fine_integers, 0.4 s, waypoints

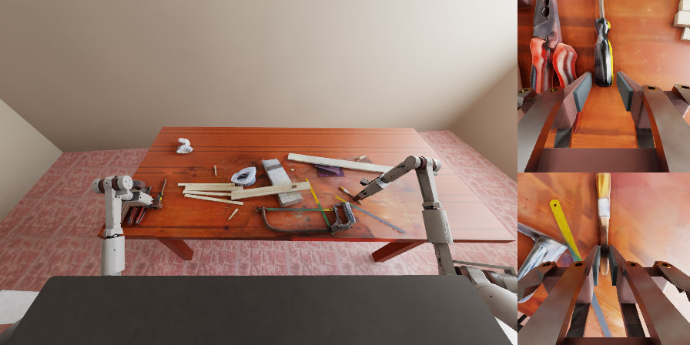R 576 -488 17, 16 12 -98, 60 -80 0, 12. L 530 494 22, 31 1 -95, 6 -100 1, 37. Base. Camera 113 -1 768, 64 0 -77, 0 -100 0
57593,-48771,1730,-29099,-9647,-2967,1229,53010,49424,2196,-30996,-881,-4929,3739,0,0,0

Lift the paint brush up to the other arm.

57499,-48509,5712,-29088,-9679,-2906,0,52978,49703,5549,-30645,-2636,-4946,4790,0,0,0
